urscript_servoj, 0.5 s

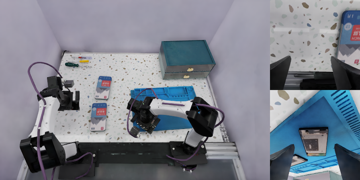R joints 58 96 60 -55 0 -84, 174 -96 55, -1 -3 -100, 63 78 -3, 83. L joints 10 72 55 -52 4 12, 244 342 128, 36 -2 -93, -4 -100 0, 80. Camera -158 30 957, 51 -6 -86, -8 -100 2
servoj([1.0047, 1.6698, 1.0414, -0.9616, 0.0021, -1.4616]) # right
rq_move(11) # right
servoj([0.1736, 1.2594, 0.9600, -0.9029, 0.0733, 0.2015]) # left
rq_move(20) # left

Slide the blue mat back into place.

servoj([0.5916, 1.3618, 0.8156, -0.9979, -0.1078, -1.3551]) # right
rq_move(10) # right
rq_move(22) # left
